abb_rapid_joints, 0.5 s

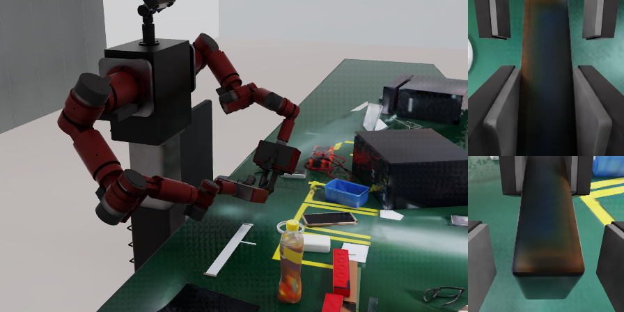R joints 146 -64 -8 77 -15 11 -108, 425 -71 94, 27 87 -40, 95 -30 0, 50. L joints -139 -118 134 -40 -48 74 62, 440 -21 108, -17 -55 -82, -96 29 0, 23. Camera 943 -1741 866, -32 88 -34, 94 34 0
T_ROB_R: MoveAbsJ [146.1,-64.5,-7.7,77.3,-15.0,11.4,-107.8], vmax, fine, tool0;
T_ROB_R: g_MoveTo 49.9;
T_ROB_L: MoveAbsJ [-138.6,-117.6,134.1,-39.6,-48.3,74.0,62.4], vmax, fine, tool0;
T_ROB_L: g_MoveTo 23.3;

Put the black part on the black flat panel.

T_ROB_R: MoveAbsJ [146.0,-65.3,-7.6,76.5,-14.9,11.4,-108.0], vmax, fine, tool0;
T_ROB_R: g_MoveTo 7.8;
T_ROB_L: MoveAbsJ [-138.6,-117.6,134.1,-39.6,-48.3,74.0,62.6], vmax, fine, tool0;
T_ROB_L: g_MoveTo 0.1;
